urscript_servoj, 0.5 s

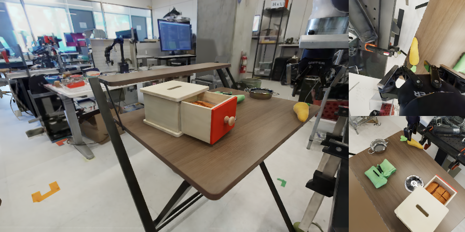R joints -6 18 -8 -143 4 162 55, 455 -116 65, 1 0 -100, 95 31 1, 61. Camera 352 557 229, 68 -62 -39, -68 -73 -3
servoj([-0.1026, 0.3133, -0.1368, -2.4944, 0.0635, 2.8232, 0.9623])
rq_move(80)

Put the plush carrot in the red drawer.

servoj([-0.1007, 0.3384, -0.1364, -2.4778, 0.0936, 2.8184, 0.9542])
rq_move(83)
